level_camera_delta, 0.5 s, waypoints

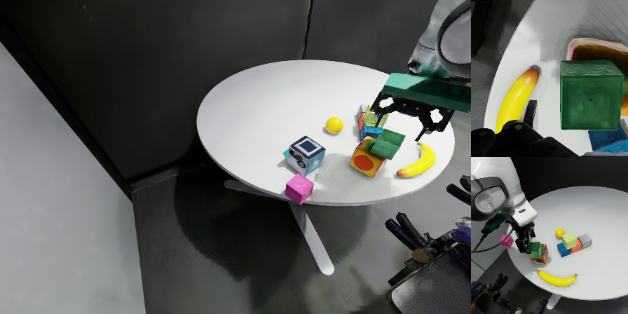R 384 377 422, 2 100 1, -74 1 67, 88. Camera 524, -6 71 70, 100 8 0

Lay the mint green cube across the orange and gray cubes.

R500527504499499501501
